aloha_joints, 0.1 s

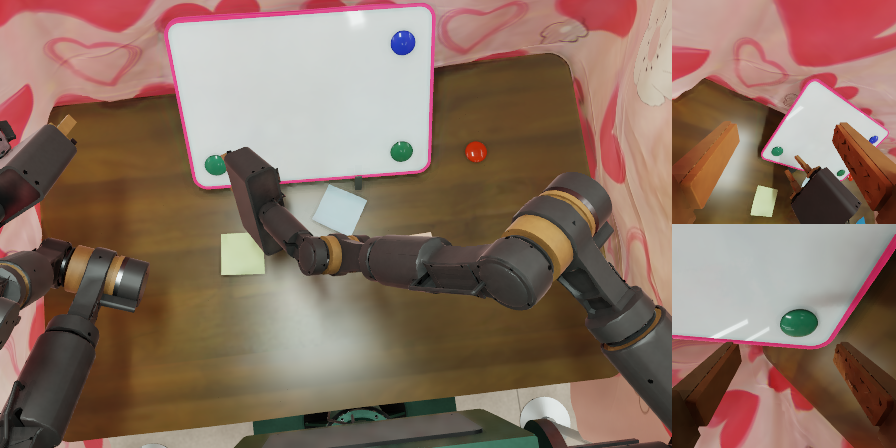R joints 9 124 114 69 35 -25 65, 477 163 116, 62 43 -66, -70 -7 -71, 52. L joints -143 -99 111 -139 -6 143 -58, 480 346 372, 73 -19 -65, 21 -84 49, 53. Camera 199 24 1132, 17 -2 -98, -11 -99 0
[-2.502, -1.727, 1.941, -2.433, -0.113, 2.494, -1.005, 0.73, 0.163, 2.173, 1.993, 1.197, 0.618, -0.440, 1.130, 0.73]

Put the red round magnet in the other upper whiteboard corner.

[-2.502, -1.727, 1.941, -2.433, -0.113, 2.494, -1.005, 0.72, 0.339, 2.079, 1.930, 1.354, 0.430, -0.249, 1.151, 0.73]
